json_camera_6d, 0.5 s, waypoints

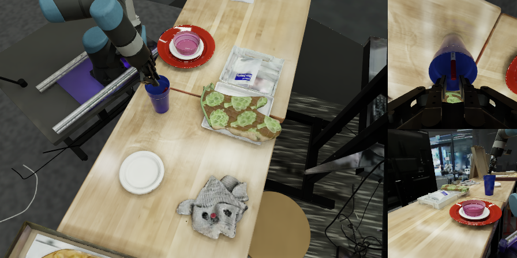R -133 -170 893, 31 44 84, 3 -89 45, 21. Camera 900, 0 -46 -89
{"arm": {"position": [-0.133, -0.170, 0.893], "rotation": [-0.951, 0.114, 0.289, 0.031, -0.890, 0.455], "gripper": 0.021}}

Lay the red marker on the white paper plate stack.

{"arm": {"position": [-0.116, -0.149, 0.938], "rotation": [-0.947, 0.146, 0.286, 0.001, -0.889, 0.458], "gripper": 0.021}}
